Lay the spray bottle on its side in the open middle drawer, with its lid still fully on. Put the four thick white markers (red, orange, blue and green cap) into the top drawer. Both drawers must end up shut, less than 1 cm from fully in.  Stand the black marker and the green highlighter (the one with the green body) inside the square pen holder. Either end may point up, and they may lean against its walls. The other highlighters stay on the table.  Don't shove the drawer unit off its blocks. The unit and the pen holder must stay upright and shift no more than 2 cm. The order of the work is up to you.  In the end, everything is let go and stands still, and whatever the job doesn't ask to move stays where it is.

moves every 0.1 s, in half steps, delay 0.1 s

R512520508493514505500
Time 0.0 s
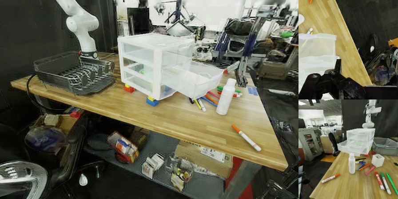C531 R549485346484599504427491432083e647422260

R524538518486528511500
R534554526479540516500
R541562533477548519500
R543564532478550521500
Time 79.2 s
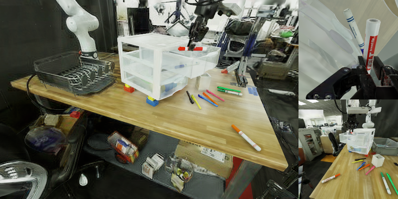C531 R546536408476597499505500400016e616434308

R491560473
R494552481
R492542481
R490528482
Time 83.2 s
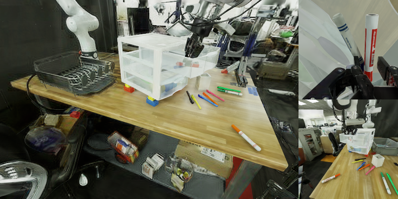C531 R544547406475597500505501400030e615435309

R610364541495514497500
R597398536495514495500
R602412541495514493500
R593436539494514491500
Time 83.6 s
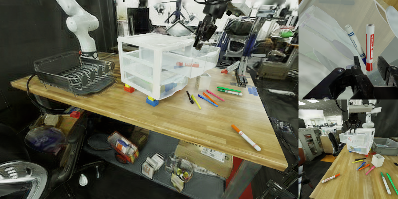C531 R556531411473596500500500400030e621431306

R594448544494514491500
R599454548494516491500
R576462536496512493500
R577470538496512491500
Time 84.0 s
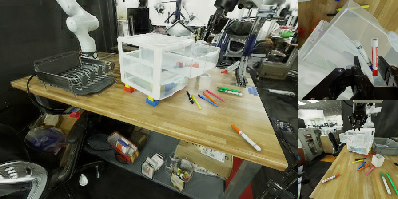C531 R568526417474597501494499400030e624431306

R579476539496512491500
R591480545494514491500
R575482540494512491500
R580492543496512491500
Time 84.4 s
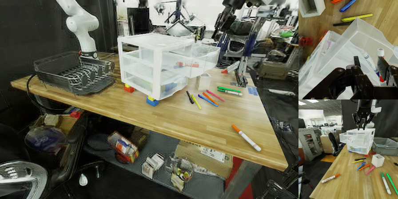C531 R579525422475597501487498401030e626431307

R579502548496512491500
R587510550496512491500
R572504543496510491500
R572514543496510493500
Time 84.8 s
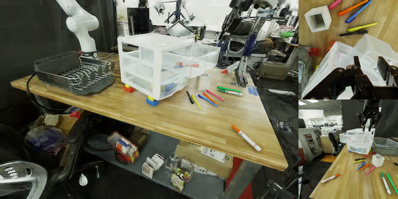C531 R588528426477597502482498402030e627432310

R570524543496510493500
R576534544496510493500
R561524541499508494500
R557532542501508494500
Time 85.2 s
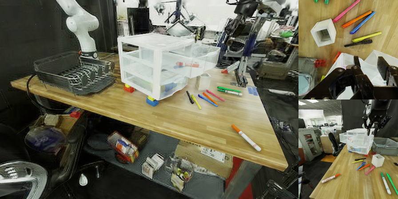C531 R598534430479598501476496403030e627435314

R553540542501508496500
R558550544501510496500
R546536538502508498500
R548544535502508498500
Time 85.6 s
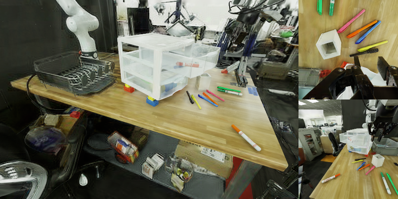C531 R605543433481598501472496404030e627437318

R545548534502508498500
R550558535504508497500
R541544531504506497500
R542550526502506498500
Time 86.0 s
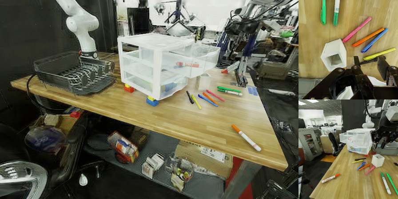C531 R610551435482598502469496405030e627440322

R542556524502506498500
R544564524502506498500
R535548522502506498500
R535552522502506500500
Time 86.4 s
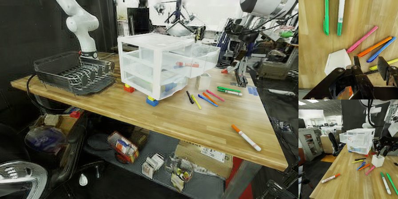C531 R615562437483599502467496406030e627444327

R535556524504506499500
R540564525504506499500
R533548522
R533554522502506500500
